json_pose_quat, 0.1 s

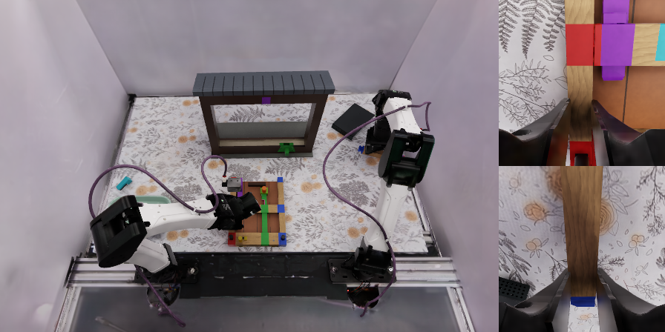R 424 -407 56, -11 -24 -96, -94 34 2, 22. L 158 104 33, 49 2 -87, -1 -100 -2, 20. Camera -179 23 949, 51 2 -86, 0 -100 -2
{"right": {"position": [0.424, -0.407, 0.056], "rotation": [0.115, 0.572, -0.809, 0.068], "gripper": 0.022}, "left": {"position": [0.158, 0.104, 0.033], "rotation": [0.010, -0.967, 0.008, -0.254], "gripper": 0.020}}

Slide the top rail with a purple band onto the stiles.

{"right": {"position": [0.424, -0.407, 0.060], "rotation": [0.110, 0.572, -0.810, 0.074], "gripper": 0.000}, "left": {"position": [0.150, 0.111, 0.023], "rotation": [0.026, -0.971, 0.013, -0.237], "gripper": 0.000}}
